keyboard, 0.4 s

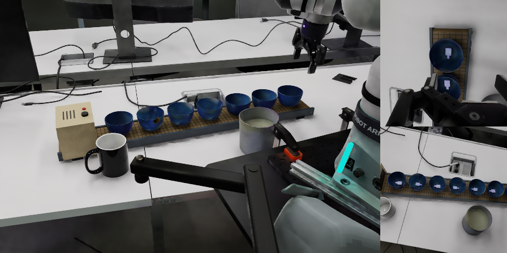R 362 473 1098, -5 99 15, 30 16 -94, 86. Camera 667, 0 54 84, 100 0 0

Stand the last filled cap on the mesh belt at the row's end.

-
